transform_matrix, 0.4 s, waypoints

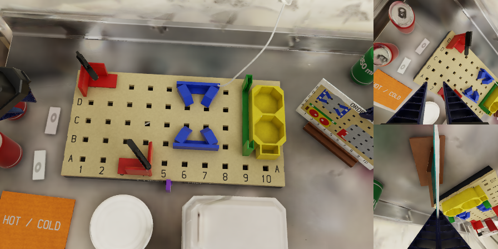R 451 -382 152, 17 39 -90, -76 63 13, 3. L 394 304 237, 34 -8 -94, 62 -73 28, 30. Camera 149 13 857, 34 -2 -94, 5 -100 3
right matrix: -0.623 -0.763 0.174 0.451 -0.667 0.634 0.392 -0.382 -0.409 0.128 -0.903 0.152; gripper: 0.003
left matrix: 0.706 0.624 0.336 0.394 0.681 -0.728 -0.079 0.304 0.195 0.285 -0.938 0.237; gripper: 0.030

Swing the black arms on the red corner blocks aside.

right matrix: -0.626 -0.760 0.175 0.451 -0.664 0.637 0.391 -0.383 -0.409 0.129 -0.904 0.152; gripper: 0.030
